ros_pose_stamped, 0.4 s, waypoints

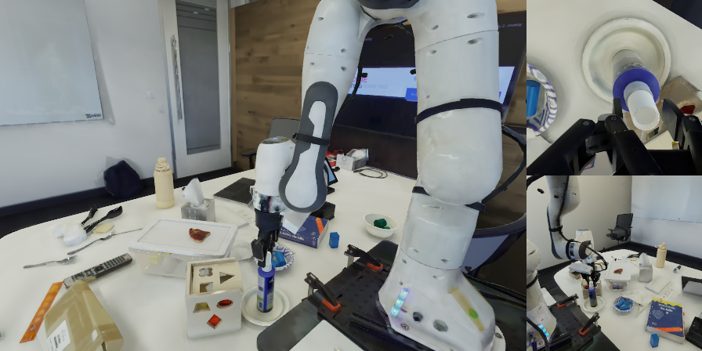R 348 121 178, 2 1 -100, -35 94 0, 42. Camera -99 561 659, 68 -64 -34, -67 -74 3
pose: {position: {x: 0.3481, y: 0.1214, z: 0.1776}, orientation: {x: -0.178, y: 0.984, z: 0.002, w: 0.011}}
gripper: {position: 0.0416}

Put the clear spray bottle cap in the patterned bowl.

pose: {position: {x: 0.3426, y: 0.1174, z: 0.1848}, orientation: {x: -0.178, y: 0.984, z: -0.001, w: 0.003}}
